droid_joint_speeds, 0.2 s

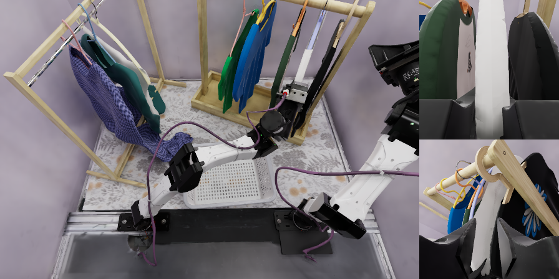R joints -40 70 110 -34 -40 45, 285 -377 564, 100 1 8, 6 -76 -65, 29. L joints -68 133 121 44 -41 19, 348 -237 397, 85 -34 41, -39 -92 5, 9. Camera -191 30 943, 52 2 -86, 0 -100 -2

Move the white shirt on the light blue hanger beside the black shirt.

[0.00, 0.00, 0.00, 0.00, 0.00, 0.00, 0.68, 0.00, 0.00, 0.03, -0.04, -0.01, -0.02, 1.00]
